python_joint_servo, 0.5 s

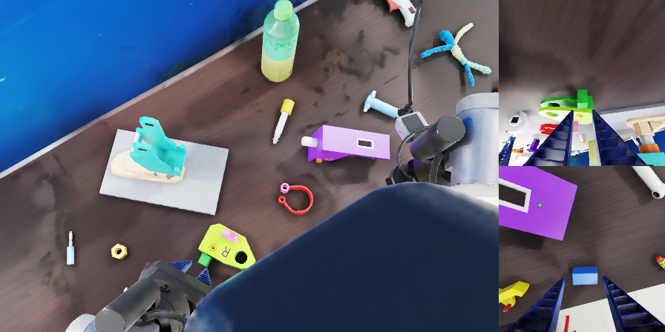R joints 7 -80 30 -129 -46 60 -27, 167 -356 27, 11 -3 -99, -26 -97 0, 54. L joints -1 26 -33 -131 24 81 -76, 241 47 53, 22 -36 -91, 85 52 0, 27. Camera 136 6 878, 25 -15 -96, -52 -85 0
right.servo_j([0.124, -1.404, 0.516, -2.249, -0.806, 1.051, -0.463])
right.gripper.move(0.054)
left.servo_j([-0.013, 0.460, -0.574, -2.280, 0.426, 1.408, -1.329])
left.gripper.move(0.027)

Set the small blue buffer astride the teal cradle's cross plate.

right.servo_j([0.124, -1.403, 0.516, -2.245, -0.805, 1.050, -0.463])
right.gripper.move(0.000)
